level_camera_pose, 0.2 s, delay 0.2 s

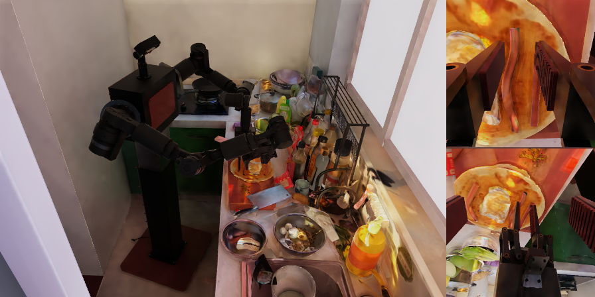R 145 887 1177, -12 87 48, -97 0 -24, 85. L 100 1003 1308, -1 100 1, -100 -1 5, 28. Camera 1084, 0 56 83, 100 0 0
R536722544488587548403500476085 L525751577499600501400499505028

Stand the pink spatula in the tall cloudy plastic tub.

R536722545488587548403500476085 L522737592496600506402497483086
